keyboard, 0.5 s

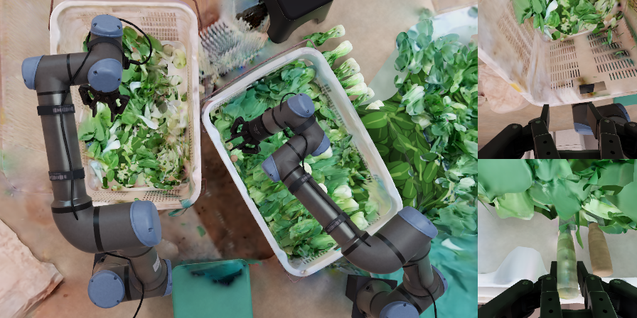R 164 1549 44, -62 69 -36, 51 1 -86, 25. L -226 1389 123, -15 76 -63, 97 -3 -26, 47. Camera 1896, 12 99 0, 99 -12 0

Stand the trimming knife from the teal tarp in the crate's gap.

R> f5 l1 x25
